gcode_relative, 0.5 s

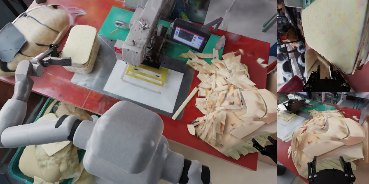R 256 -555 205, 71 38 -60, 47 -88 -1, 70. L 408 614 150, 81 15 -57, -56 -10 -82, 27. Camera -20 -46 1050, 34 12 -93, 34 -94 0

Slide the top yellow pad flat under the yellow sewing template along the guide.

T2 G91 G1 X3.8 Y-19.0 Z1.2 A0.0 B0.0 C0.0 S27.6
